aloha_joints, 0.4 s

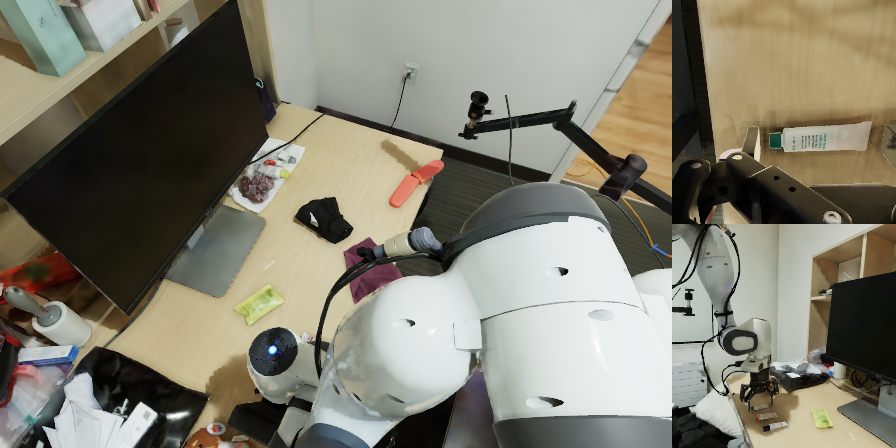R joints 37 25 -15 -143 23 166 92, 435 132 6, 0 -1 -100, 100 0 0, 88. Camera 279 276 921, 23 -52 -82, -91 -40 0
[0.640, 0.436, -0.261, -2.488, 0.406, 2.895, 1.597, 1.00]

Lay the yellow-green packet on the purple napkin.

[0.659, 0.400, -0.286, -2.499, 0.376, 2.869, 1.619, 1.00]
